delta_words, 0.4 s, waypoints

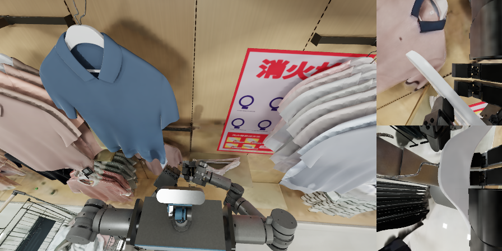R 18 1114 453, -9 56 -82, -60 -69 -40, 26, tips -107 -48 145, -122 -89 135, -97 -105 131, -52 -80 42, -35 -101 41. L -100 1150 518, 8 66 75, -7 -74 66, 27, tips -109 60 138, -107 87 139, -84 103 139, -47 84 39, -29 104 39. Camera 1387, 0 75 66, 100 0 0

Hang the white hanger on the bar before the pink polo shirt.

R right 1 down 1 away 1 tipaway 0 close 7t499495496i512510503m509509505r500500500l500500500 L down 4 away 4 tipaway 0 close 22t496506495i496503495m510485480r500500500l500500500
